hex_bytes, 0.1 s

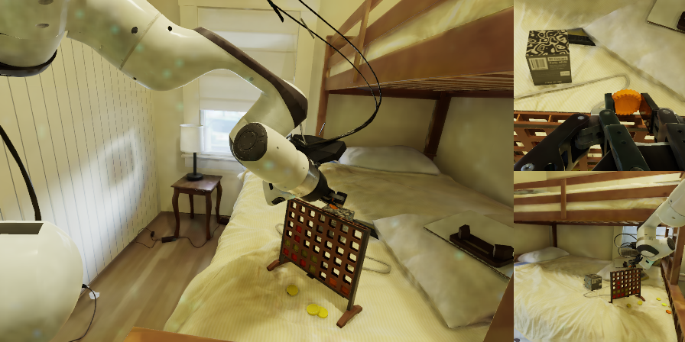R 214 263 596, 65 54 54, 67 -6 -74, 30. Camera 641, 2 30 95, 100 -5 0

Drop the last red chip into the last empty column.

8008057FF800800800FFD
